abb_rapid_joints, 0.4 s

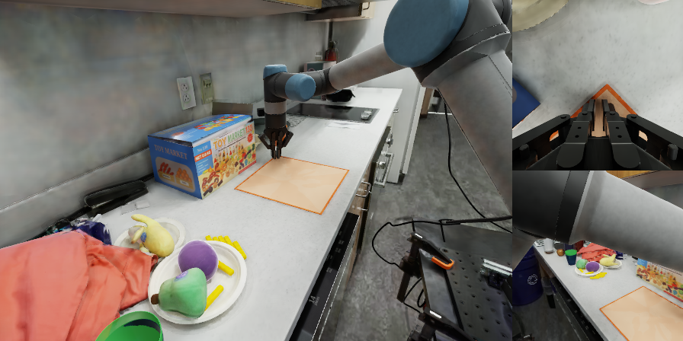R joints -220 -48 69 -110 -90 16, 661 -379 25, 0 1 -100, -83 -56 0, 8. Camera 422 457 402, 32 -83 -46, -94 -33 -5
MoveAbsJ [-220.1,-48.0,68.7,-110.5,-89.8,15.9], vmax, fine, tool0;
g_MoveTo 8.5;

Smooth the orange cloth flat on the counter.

g_MoveTo 38.2;
